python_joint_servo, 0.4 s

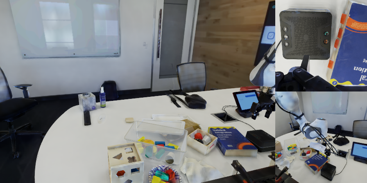R joints -35 27 -1 -127 0 154 -33, 440 -322 200, -1 0 -100, 8 100 0, 88. Camera -152 610 667, 89 -28 -35, -29 -96 2
arm.servo_j([-0.615, 0.466, -0.017, -2.221, 0.001, 2.695, -0.571])
arm.gripper.move(0.088)

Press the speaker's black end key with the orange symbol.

arm.servo_j([-0.611, 0.461, -0.022, -2.223, -0.001, 2.690, -0.563])
